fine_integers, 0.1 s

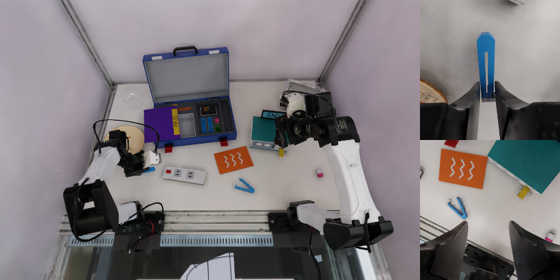R 231 -236 268, 53 35 -77, 44 -89 -10, 51. L 201 320 54, 14 -33 -93, -98 -20 -7, 16. Camera -179 -3 962, 50 3 -86, 0 -100 -3
23084,-23588,26827,-26885,-5748,-9122,5079,20083,32012,5415,22563,-18721,4796,1570

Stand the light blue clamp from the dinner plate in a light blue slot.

23360,-19278,27228,-25862,-6297,-8015,4243,20845,29011,7887,21813,-19748,6196,0
